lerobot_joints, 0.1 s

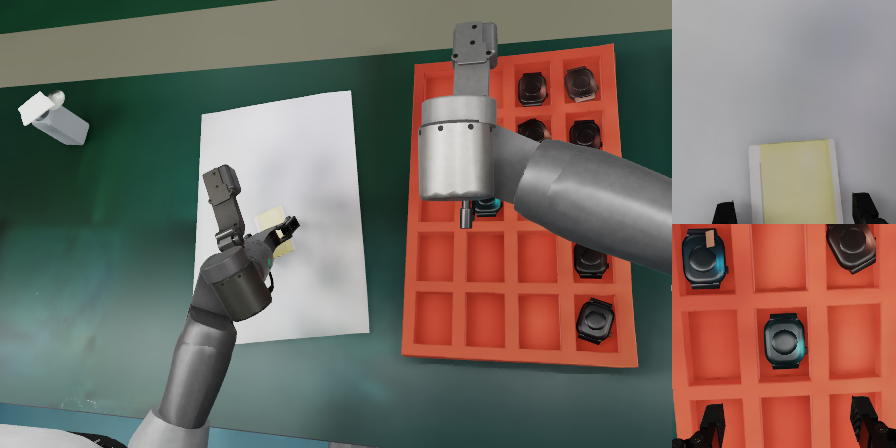R joints 75 46 -84 -111 148 25 -80, 427 -134 198, 31 1 -95, 2 -100 -1, 71. L joints 7 4 16 -106 -50 43 64, 403 210 23, 52 24 -82, 42 -91 -1, 66. Camera 153 -188 870, 28 31 -91, 10 -95 -29
{"right_j1.pos": 74.5, "right_j2.pos": 46.0, "right_j3.pos": -84.2, "right_j4.pos": -110.8, "right_j5.pos": 148.4, "right_j6.pos": 24.7, "right_j7.pos": -79.7, "right_grip.pos": 99, "left_j1.pos": 7.2, "left_j2.pos": 3.6, "left_j3.pos": 15.9, "left_j4.pos": -105.6, "left_j5.pos": -49.8, "left_j6.pos": 43.0, "left_j7.pos": 63.8, "left_grip.pos": 91}

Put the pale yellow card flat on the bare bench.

{"right_j1.pos": 74.5, "right_j2.pos": 46.0, "right_j3.pos": -84.2, "right_j4.pos": -110.8, "right_j5.pos": 148.4, "right_j6.pos": 24.7, "right_j7.pos": -79.7, "right_grip.pos": 100, "left_j1.pos": 7.1, "left_j2.pos": 3.7, "left_j3.pos": 16.1, "left_j4.pos": -104.7, "left_j5.pos": -49.5, "left_j6.pos": 42.4, "left_j7.pos": 63.1, "left_grip.pos": 91}
